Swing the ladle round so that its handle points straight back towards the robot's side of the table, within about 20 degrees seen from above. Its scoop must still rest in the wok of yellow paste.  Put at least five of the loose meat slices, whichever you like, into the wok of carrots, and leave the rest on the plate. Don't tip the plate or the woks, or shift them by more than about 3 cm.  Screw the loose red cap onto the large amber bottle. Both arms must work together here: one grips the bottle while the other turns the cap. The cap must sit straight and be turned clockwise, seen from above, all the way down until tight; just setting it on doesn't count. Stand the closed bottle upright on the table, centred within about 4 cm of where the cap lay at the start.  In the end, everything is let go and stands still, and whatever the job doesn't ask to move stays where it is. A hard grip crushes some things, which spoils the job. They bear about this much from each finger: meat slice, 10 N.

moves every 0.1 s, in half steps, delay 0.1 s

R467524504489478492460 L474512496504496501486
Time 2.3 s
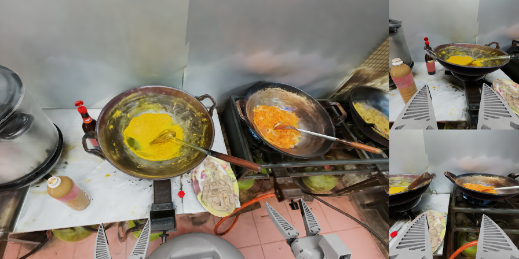C555 R601656291488538592599498513119e603606130 L473657273490538592599498511119e491602112

R433548505480458487460 L448524493510492503486
R414554510478448485460 L439530492512490504494
R414552512478446483467 L438528494512490504500
R415550515478446483475 L438526494512490504500
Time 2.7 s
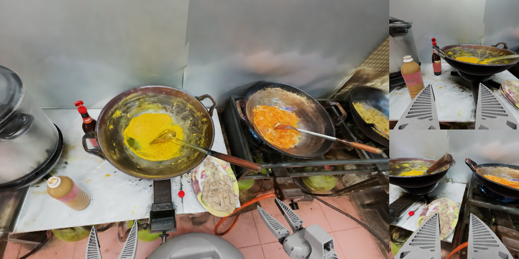C555 R587669291465555576589494545047e619621144 L462662271484532593598499517104e492605113

R417548517478446483495 L436526495514490504500e486526512
R421550517478448481500 L436526495514490502500e480530513
R423550518478446481500 L438528496512490504500
R427548518480446481500 L438526497512490504500
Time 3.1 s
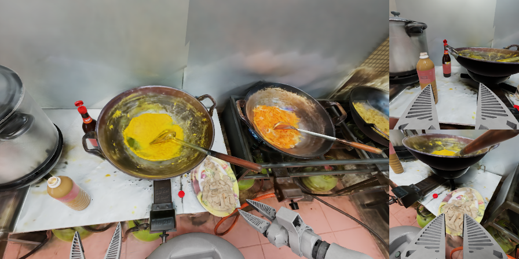C555 R571679291449569552569496572041e638636172 L451668270477525594597500523105e491609115

R432546523481448479500 L436524499514490504500
R454528524490450470500 L440522508514490504500
R479508533501452464500e541440703 L445520515512490504500
R488500531505452460500e522424693 L452514524510492501500e478542531
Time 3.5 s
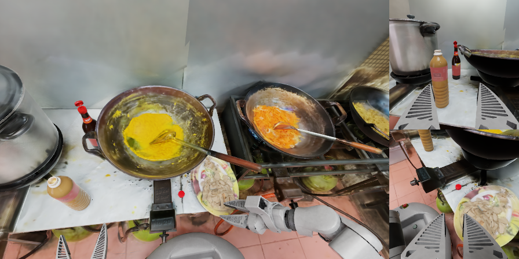C555 R555691288449584517532500595041e648634216 L438674270470516594595501531105e489618121

R494496542510454459500 L458510527508494501500e474536529
R488488545510452459500e469416679 L463508531506496503500
R482486544510448459500e447408676 L465506534506496503500
R476484545510444459500e426400672 L465506536508496503500
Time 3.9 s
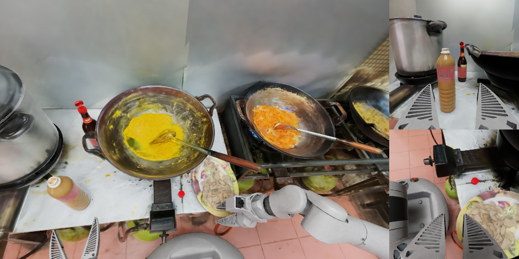C555 R552696286468595503500497600041e645621247 L430677275466513593594500534105e486626127

R472484545510442457500e405392665 L465506536508496503500
R467482550512440457500e385386650 L465504536506496501500
R461480549512442459500e370388625 L467504536506496501500
R458480545511442479500 L465508536506496501500
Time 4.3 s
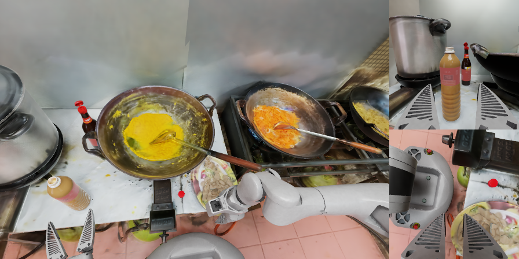C555 R549698288497600497462502592041e631606270 L424679281464509593593500537105e483632134

R459488531507440495500 L465506536508494503500
R475498517504440499500 L479500523506496503500
R480502511502440500500e493440519 L492496511
R481504509502438500500e491440519 L498496502
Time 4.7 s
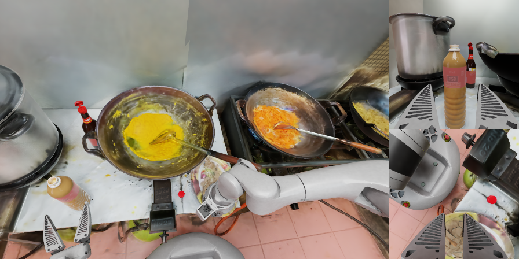C555 R544699291501600499427502569041e622594278 L420680286461506592592499539105e482636139

R475498519504438503500
R477500517502438502500
R484506512500440500500
R486506510500440500500e476468513
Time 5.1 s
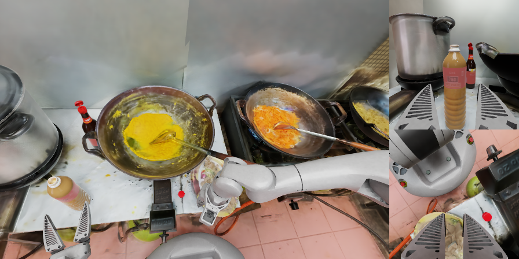C555 R540700293500600500405500532041e620587281 L419680286461505592592500539105e482636139

R485508508500440500500e470466512
R480502515502438500500
R482504514502438500500
R484508510502438500500
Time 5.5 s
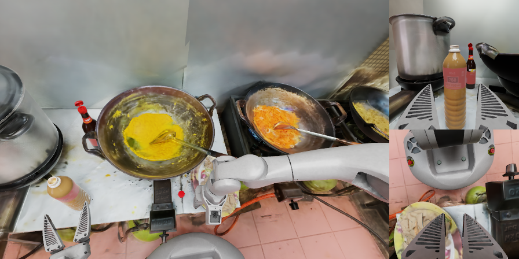C555 R537701294500600500401500490041e615583282 L419680286461505592592500539105e482636139

R486508510500440500500
R471518520506448503500
R457528534513456506500
R449536535515460508500
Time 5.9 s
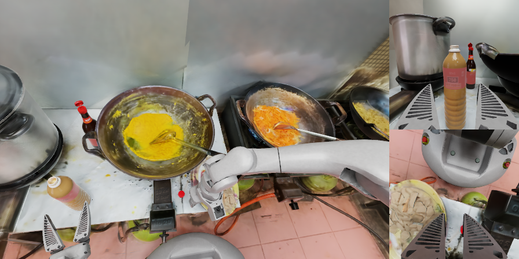C555 R531704300496600505411499454041e608583283 L419680286461505592592500539105e482636139

R449536533515462508500
R449536535515464510500
R449538535515464510500
R472526516507478505500
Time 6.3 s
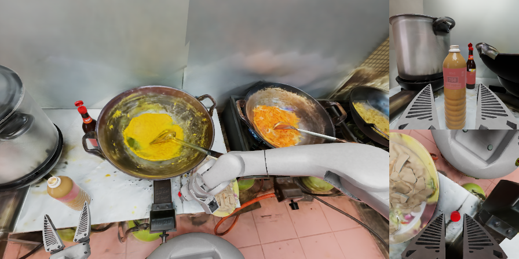C555 R520711309486598515426500433041e603586283 L419680286461505592592500539105e482636139

R492512497500492500500
R503504496
R502504498
R502504498
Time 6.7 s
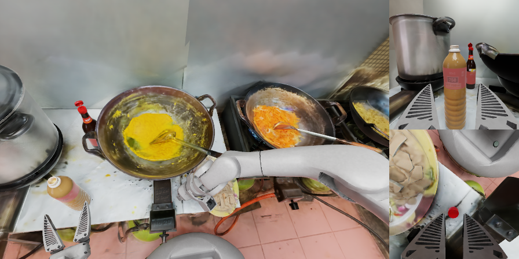C555 R519712309485598515428500430041e601588283 L419680286461505592592500539105e481637140

R503504496
R503502496
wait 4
R501514504 L489502521
R501526510 L478502541
R499530510 L474504559
R495530505 L473506563
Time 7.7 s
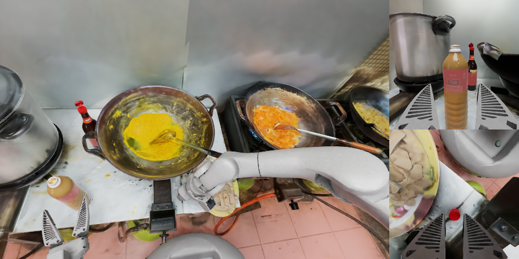C555 R519716310486598515429500430041e600590282 L416680292461505592592500539105e479639144

R495524503 L479504550
R496516501 L487504537
R498508502500502500460 L494504517498500498460
R498502502500502500460 L499506508498500498460
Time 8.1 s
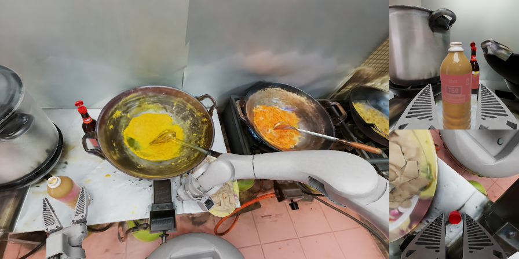C555 R518719311486598515429500430034e598592282 L413680299461505592592500539096e476642149

R500500502502502500473 L500504502500500500460
R498500502502500502473 L500504500500500500460
R498500502500500502473 L502504500498500500460
R499498504 L502504500498502498460
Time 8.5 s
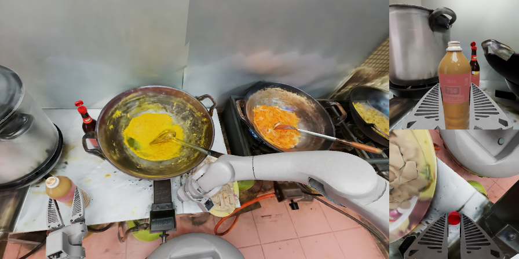C555 R518720310486598515429500430027e598593282 L413680300461505592592500539066e476642150

R499498504 L502504498
R499498504
R499498504
hold
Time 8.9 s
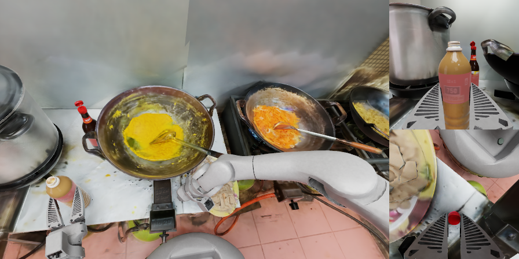C555 R518720310485598515429500430027e599592282 L413680300462505592592499538066e476642150

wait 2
R507494491
R515488478
R523490465
R528496459
R523502467
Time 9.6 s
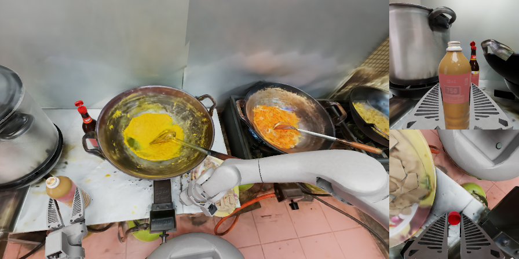C555 R523719304486598515429500430027e603591282 L413680300462505592592499538066e476642150

R515506478
R507502491
R503500496
hold
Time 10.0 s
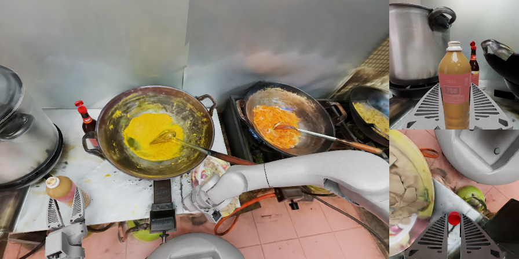C555 R525719301485598515428500430027e607591282 L413680300462505592592499538066e476642150

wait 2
R500500500500500500515
R500500500500500500515
R500500500500500500515
hold
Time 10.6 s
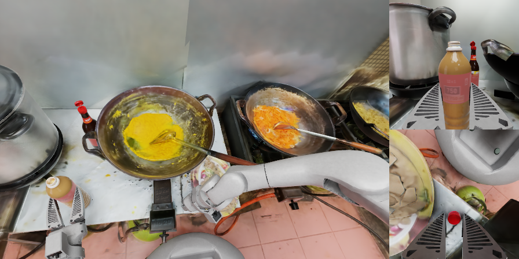C555 R525719301485598515429500430040e606591282 L413680300462505592592499538066e476642150

hold
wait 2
R500494500491500491500
R500486502484500484500
R492478503480498481500
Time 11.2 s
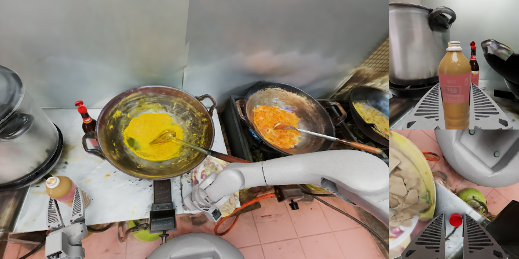C555 R526719301490599511428500431041e603591282 L413680300462505592592499538066e476642150

R490478501478498481500
R488484496487500488500
R489496488494500497500
R496502487
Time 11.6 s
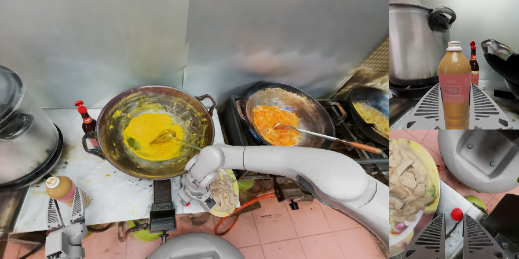C555 R525716303500600502428501431041e590591281 L413680300462505592592499538066e476642150

R495500491
R497500492
R495500491
R495500491
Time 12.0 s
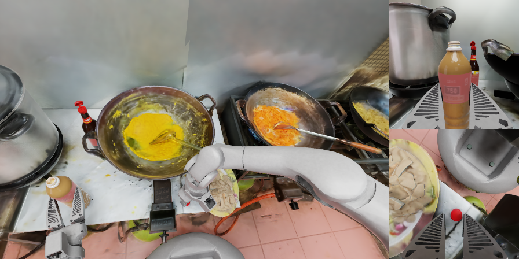C555 R525716302500600501428501431041e590591281 L413680300462505592592499538066e476642150

R497500495
hold
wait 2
R500508500
R500518500
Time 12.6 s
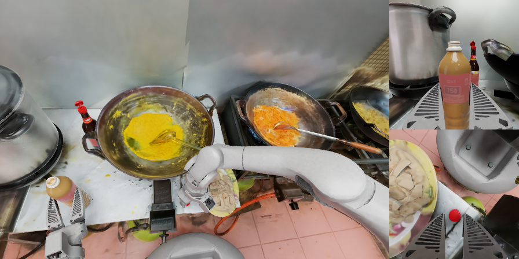C555 R524716302499600500428500431041e589591281 L413680300462505592592499538066e476642150

R502518502
R504514503
R506512503
R508514503
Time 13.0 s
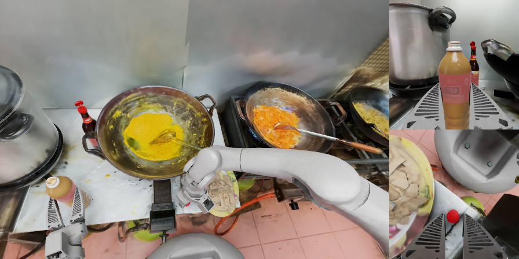C555 R523719301499600500428499431041e588593280 L413680300462505592592499538066e476642150

R507510505502498498460
R505506505502498498460
R505502505500500498473
R505502505500500498473
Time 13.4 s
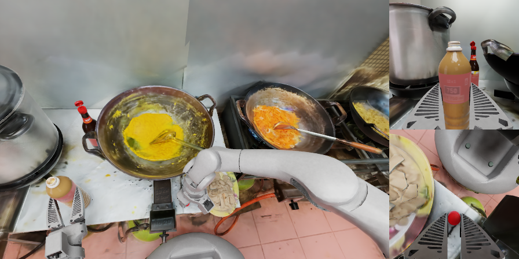C555 R524720301499600500428499430028e588594280 L413680300462505592592499538066e476642150

R506504503500500498473
R506504501
R504502501
hold
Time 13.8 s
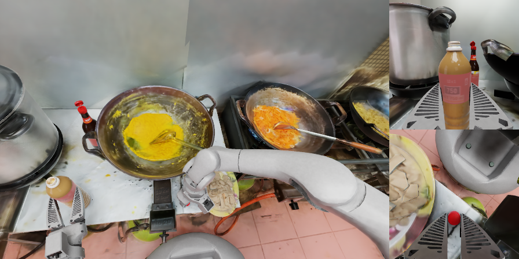C555 R524720302500600500428500430028e588593280 L413680300462505592592499538066e476641148

hold
R502478502 L509472479
R502458502 L520442458
R508438501502494502490 L524418445
R513432496502488502490 L524418443
R530428490502478502490 L539424449
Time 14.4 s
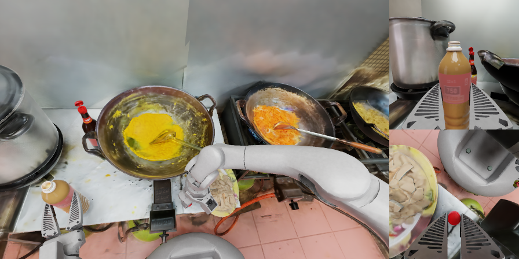C555 R527711299500600499431499427028e593587282 L417668291462506592592499538066e479635138

R543426482502470500490 L555428453502502502490
R547424480502468500490 L587444470502518502490
R545422482502466502490e558450506 L607458484502530502490
R542418488502462502490e554454501 L621466499502532502490
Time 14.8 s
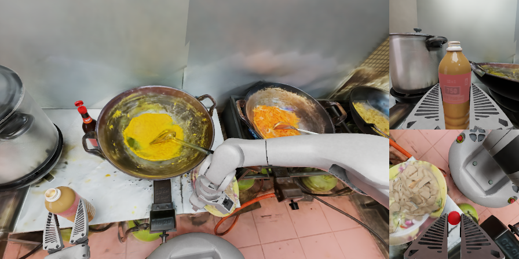C555 R534700295500600500447500415028e601577284 L430660285469507595595499531066e482626128

R544416492500460500490 L624470505504532501490
R538412499502458500490 L624472507504532503490
R534410505502458500490 L622472507504530503490
R534410505502458500490 L626472507504532503490
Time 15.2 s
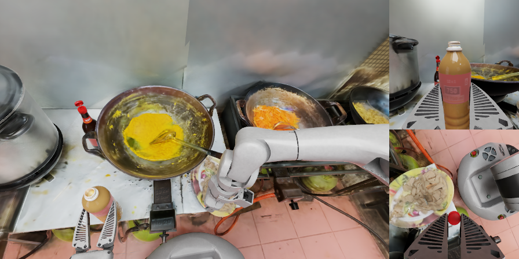C555 R543682292500600500477500403028e610566284 L458657285494508600600499506066e479620123

R535412507500458500490e534436489 L626472507504532503490
R532412504500458500490e530424484 L622474511506530503490
R521406507502456500490 L619476514504528501490
R509418507502456500490 L614478520504528501490
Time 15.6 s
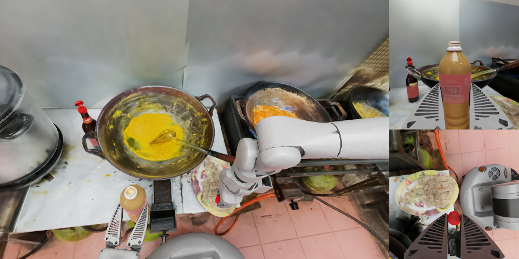C555 R550666293501600499508499400028e617555281 L483655287515507599599499485066e476620124

R497432506502456502490 L614482524504526501490
R493440505502454502490e512418469 L614484526506526503490
R487438506502454502490e508420469 L612482525506526503490
R478440511504452503490 L609486527504526501490
